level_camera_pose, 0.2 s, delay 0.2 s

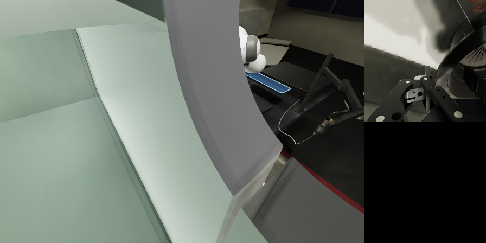R 216 862 436, -21 91 -35, 85 -1 -53, 53. Camera 957, 0 66 76, 100 0 0
R554715359479591465585499447053

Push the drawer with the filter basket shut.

R559697362479592466585499447053
